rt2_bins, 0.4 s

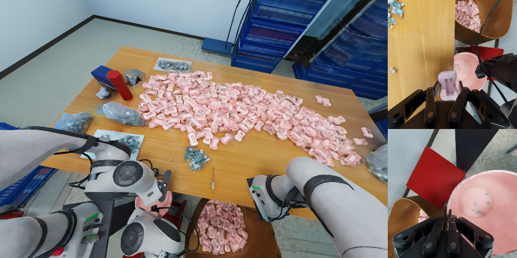R -61 136 -82, -8 -2 -100, 97 21 -9, 7. L 100 140 16, -9 1 -100, -95 29 9, 59. Camera 81 -13 699, 44 -14 -89, -14 -99 8

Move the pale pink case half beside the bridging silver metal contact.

0 128 128 128 128 128 128 255 128 128 128 128 128 128 86
